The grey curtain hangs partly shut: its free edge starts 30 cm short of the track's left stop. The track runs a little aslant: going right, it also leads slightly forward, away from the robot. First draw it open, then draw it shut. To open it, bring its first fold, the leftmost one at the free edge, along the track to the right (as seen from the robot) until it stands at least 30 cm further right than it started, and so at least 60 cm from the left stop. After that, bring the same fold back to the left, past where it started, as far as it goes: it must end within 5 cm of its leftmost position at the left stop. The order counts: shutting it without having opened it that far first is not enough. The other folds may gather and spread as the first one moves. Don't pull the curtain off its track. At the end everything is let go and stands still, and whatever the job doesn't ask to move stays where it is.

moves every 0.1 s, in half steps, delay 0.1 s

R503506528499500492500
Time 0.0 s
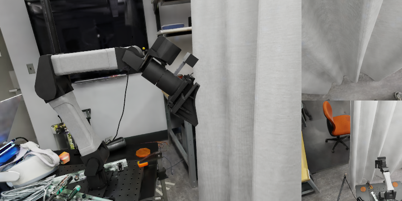C516 R525559382573567491489499401073

R504514556499500486500
R500534600498500478500
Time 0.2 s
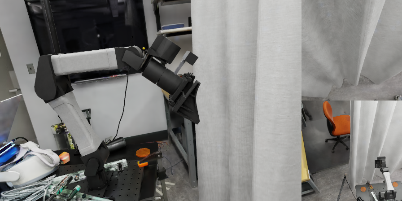C516 R527557385577563492491499400073

R494562623498504478500
R491574632498508478500
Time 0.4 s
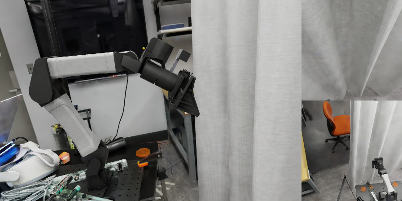C516 R529556391583556494494499400073

R491578621498514478500
R492574611495520474500
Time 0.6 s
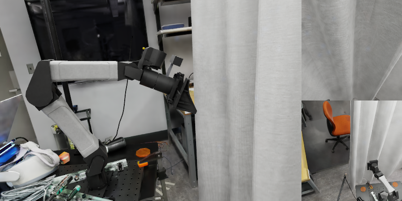C516 R530560410589545499499500400073

R495574609493522475500
R497588606490522477500
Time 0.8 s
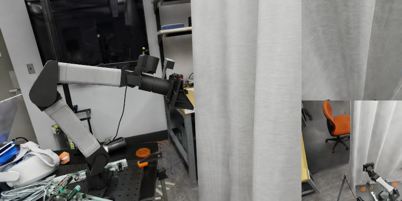C516 R531560423594533501500503400073

R496594602486520478500
R496592600484520477500
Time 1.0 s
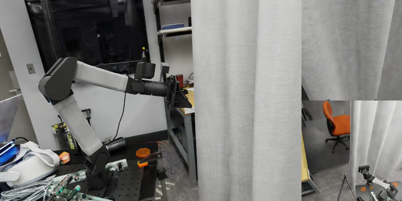C516 R532562433597525500499505400073

R493590599479518475500
R491588577472516483500
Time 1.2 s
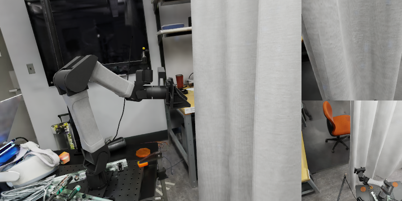C516 R533566449599510499498510401073

R491582554468516490500
R496552521473514497500
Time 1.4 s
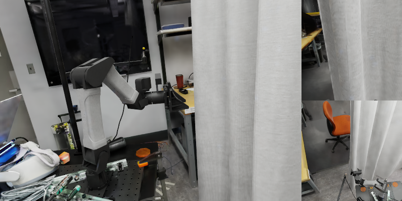C516 R533572457600503496496508400073

R496528503478510502500
R497516492484506503500
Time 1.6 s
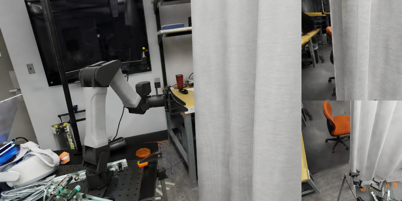C516 R533575460600501494494503400073

R497514494490504502500
R498516498491502504500
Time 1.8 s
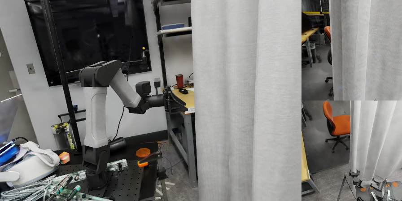C516 R533575459600500492492501400073

R498520498491502504500
R498518500492500503500
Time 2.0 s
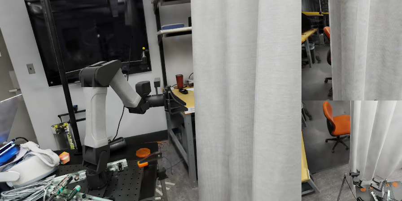C516 R533575459600500492492501400073

R496516501494500503500
R496508503
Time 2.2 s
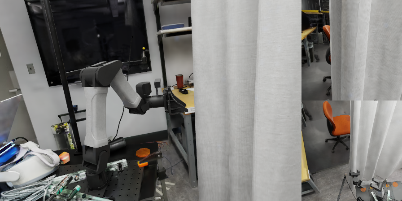C516 R533576459600501491491499400073

R498506500
R500506500
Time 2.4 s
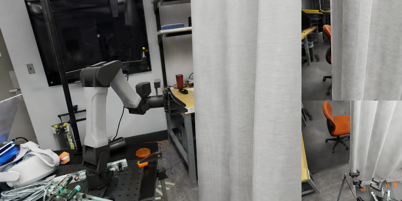C516 R532576459600501491491498400073

R500504500
hold
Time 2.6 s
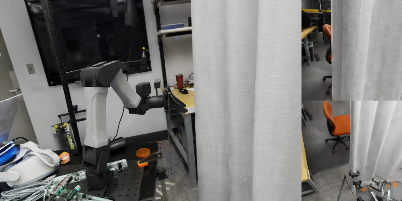C516 R532577459600501491491498400073

hold
hold
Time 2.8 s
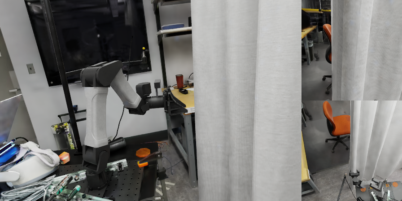C516 R532577459600501491491497400073

hold
R521500492500490500500
R542500484500482500500
R562500485500478500500
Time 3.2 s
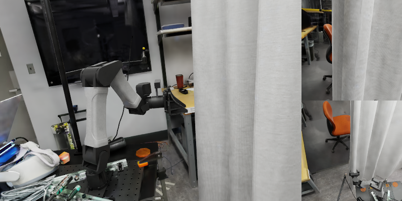C516 R532577459600501492492497400073

R576500482500480500500
R568500496500482500500
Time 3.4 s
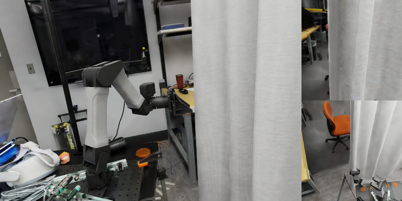C516 R539577457600502496496498400073

R561500509500486500500
R545496514502488500500
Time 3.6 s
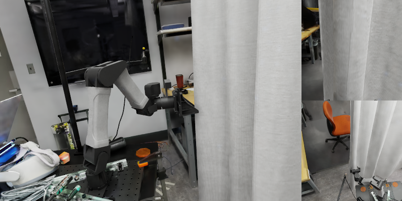C516 R544578455600502498498497400073

R534494508502492498500
R521494502502494498495
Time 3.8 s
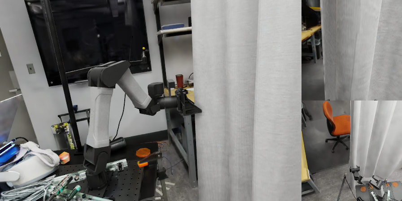C516 R546578457600503500500497400073

R514496501502496498495
R512494498502496498490
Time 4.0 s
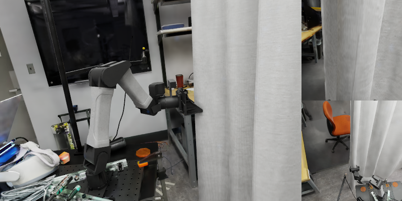C516 R547578457600503502502497400068

R512494498502498498490
R511492496502498498490
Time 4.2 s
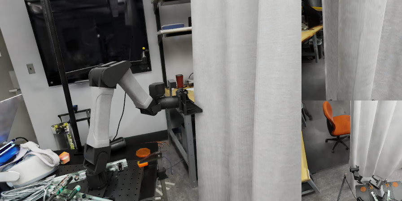C516 R547578457600503502502497400060

R511492496502498498490
R512492498502498498495
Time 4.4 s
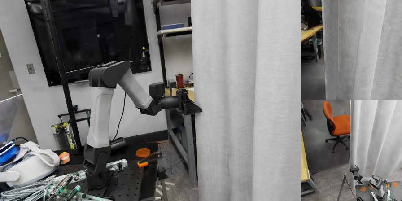C516 R548578457600503502502497400052

R508492501502496498494
R508492501502496498495
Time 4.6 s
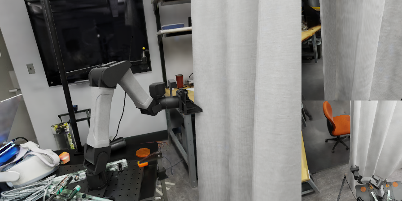C516 R548578457600503502502497400050

R508492501502496498495
R508492501502498498505
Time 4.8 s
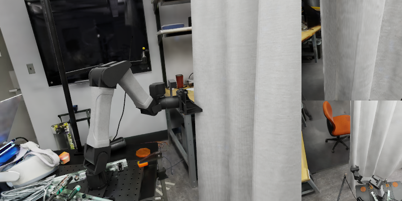C516 R548578457600503502502497400049

R508492501
R508492501
R508492501
R508492501
R508492501
R508492501
R508492501
R510494486
R511494470
R513496435502496500500
R515498402
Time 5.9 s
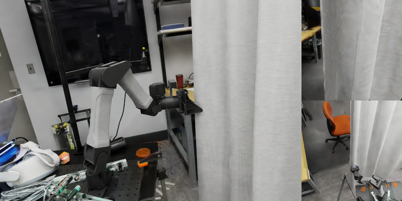C516 R548578457600503502502497400049

R518498363
R519500344502498500500
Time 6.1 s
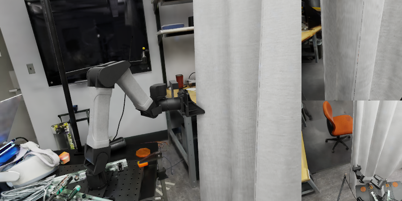C516 R549578449600503504504497400048

R521500334
R519500334502498500500
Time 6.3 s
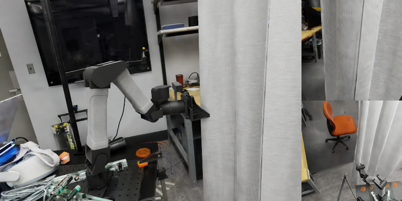C516 R550578440600503505505497400048

R518500340
R513500349502492500500
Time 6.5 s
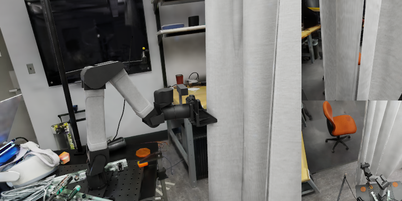C516 R554579421600503502503498400046

R509498358502490500506
R504498365502488500500
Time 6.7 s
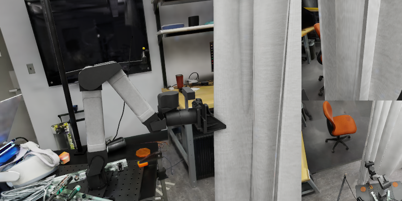C516 R557579407600503502502499400045

R503498367502490500500
R502498365502492500506
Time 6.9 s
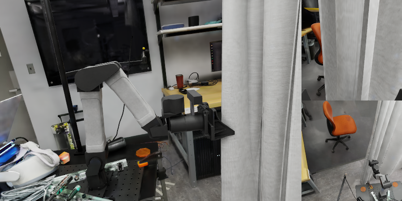C516 R558579394600503504504499400043

R506498385502494500500
R509498405
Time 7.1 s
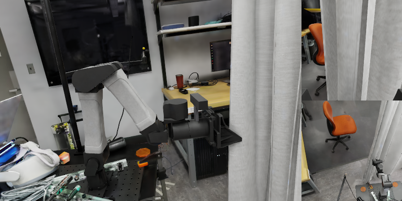C516 R559579383600503505505500400040

R503498451502496502494
R500498480502496502495
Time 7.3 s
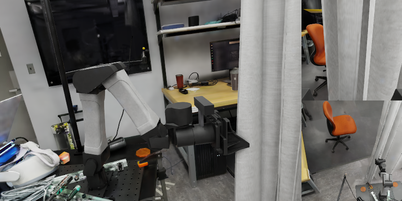C516 R559579375600502506506500400038

R499500494
R499498494
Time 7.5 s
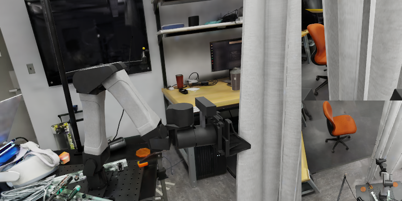C516 R560579374600503507507501400036

R499500494
R499498494
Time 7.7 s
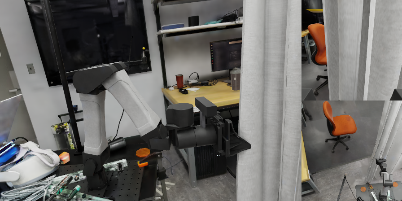C516 R560579374600503508508501400036

R499498494
R499498494
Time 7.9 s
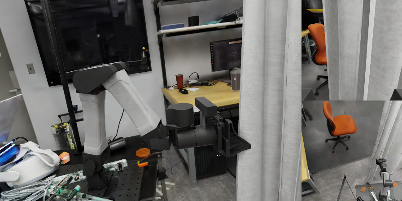C516 R560579374600503508508501400036

R499498494
R499498494
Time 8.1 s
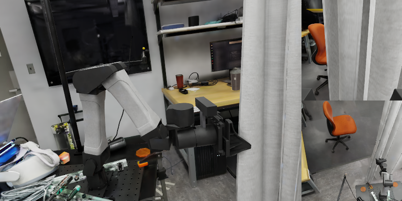C516 R560579374600503508508501400036

R499498496
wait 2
R495500517
R493500538
R488500577
R479502609
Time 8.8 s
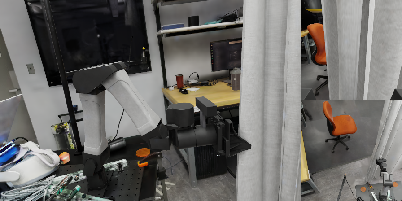C516 R560579374600503506506501400036

R471502654500498500504
R467502677500494500500
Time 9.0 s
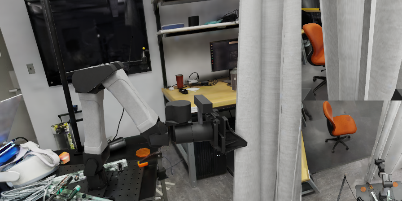C516 R559579381600503501501501400037

R466502683500494498500
R465500679500494498500
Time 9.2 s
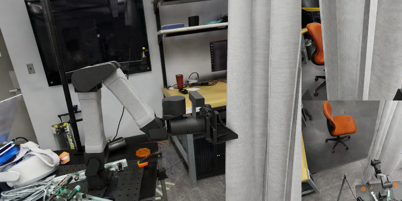C516 R557579394600504501501500400041

R466500673500496498504
R468498672
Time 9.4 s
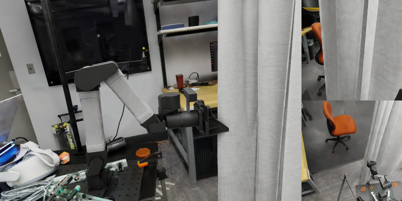C516 R555578407600503502502500400042

R472496670500498498505
R477496667
